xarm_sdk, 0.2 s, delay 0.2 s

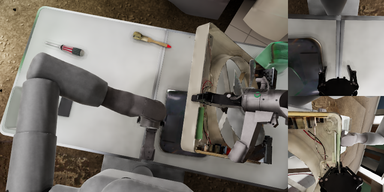R 313 -95 365, 6 73 -68, -2 68 73, 3. L 260 11 14, -1 2 -100, -6 100 2, 70. Camera 159 20 1019, 20 4 -98, 19 -98 0
right.set_servo_cartesian([312.8, -95.4, 365.4, 132.9, 3.4, 178.3])
right.set_gripper_position(41)
left.set_servo_cartesian([259.9, 11.4, 14.3, 178.8, -0.3, -176.7])
left.set_gripper_position(850)

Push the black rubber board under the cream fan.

right.set_servo_cartesian([313.0, -95.6, 365.1, 133.0, 3.4, 178.3])
right.set_gripper_position(0)
left.set_servo_cartesian([261.0, 7.7, 10.7, 178.8, -0.4, -178.1])
left.set_gripper_position(849)
